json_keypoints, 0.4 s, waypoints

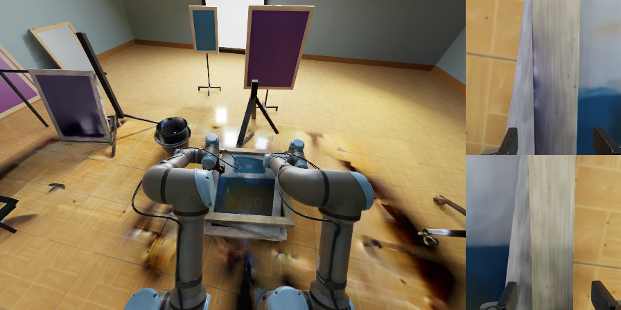R 673 -410 174, 0 0 -100, -9 -100 0, 71. L 707 55 178, 0 0 -100, -8 -100 0, 72. Camera -59 -42 1145, 70 -2 -71, -1 -100 2
{"right": {"points": [673.2, -409.9, 294.3, 677.5, -364.4, 174.3, 669.5, -455.6, 174.4]}, "left": {"points": [707.2, 55.0, 298.2, 703.5, 9.2, 178.2, 710.6, 101.1, 178.2]}}

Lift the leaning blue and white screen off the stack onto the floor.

{"right": {"points": [672.1, -408.7, 269.0, 675.8, -363.4, 148.9, 667.9, -454.6, 149.1]}, "left": {"points": [707.2, 54.2, 273.0, 703.2, 8.7, 153.0, 710.3, 99.9, 153.0]}}
